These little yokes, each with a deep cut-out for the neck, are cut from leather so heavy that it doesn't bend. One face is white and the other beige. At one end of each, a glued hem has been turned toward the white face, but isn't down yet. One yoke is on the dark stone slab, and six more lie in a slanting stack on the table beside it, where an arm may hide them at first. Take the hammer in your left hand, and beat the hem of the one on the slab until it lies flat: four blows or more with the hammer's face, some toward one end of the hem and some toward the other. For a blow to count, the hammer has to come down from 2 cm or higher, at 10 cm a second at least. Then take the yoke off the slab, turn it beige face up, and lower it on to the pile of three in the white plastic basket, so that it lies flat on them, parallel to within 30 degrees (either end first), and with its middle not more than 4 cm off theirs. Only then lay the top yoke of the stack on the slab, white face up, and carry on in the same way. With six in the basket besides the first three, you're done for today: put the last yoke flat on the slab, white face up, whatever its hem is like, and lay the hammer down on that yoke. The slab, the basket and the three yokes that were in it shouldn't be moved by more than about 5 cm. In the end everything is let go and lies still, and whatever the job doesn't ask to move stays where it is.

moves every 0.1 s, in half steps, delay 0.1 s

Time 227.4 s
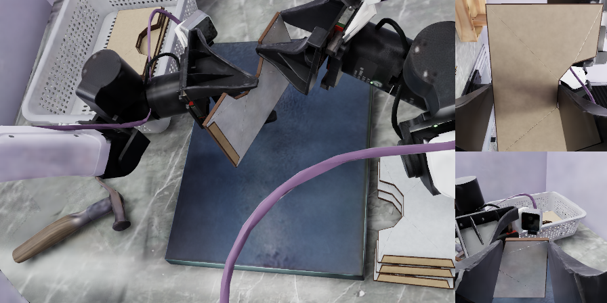C557 R481604350419474553554501584049 L476621339600494503493400506067

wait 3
R500500500500500500514
R500500500500500500514
R498500501500500500513
hold
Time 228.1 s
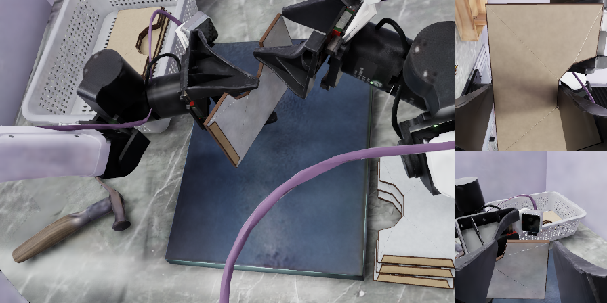C557 R481604350419474553554501584062 L476622340600495503495400509067

L500494500
L500492500
L500492500
R511500492499500498500 L500492500
R525500484498498496500 L500494500
R538510474494496485500 L485496510507500501490
R547528465488494474500 L471498522508498507490
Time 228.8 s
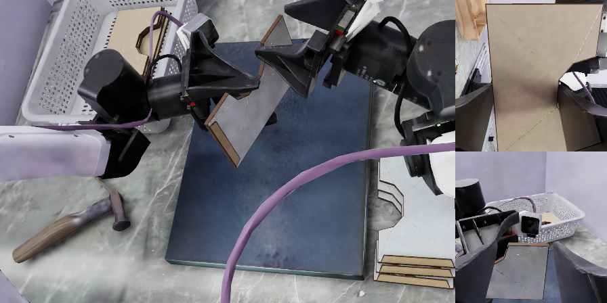C557 R484602349419473553555498583062 L476623340600495503495400509067

R536558467478490464500 L451502540511496517490
R524586469473488458500 L435504556514494526490
R511596478468486463500 L444500548514498526490
R511600483468486463500 L447502549515500531490
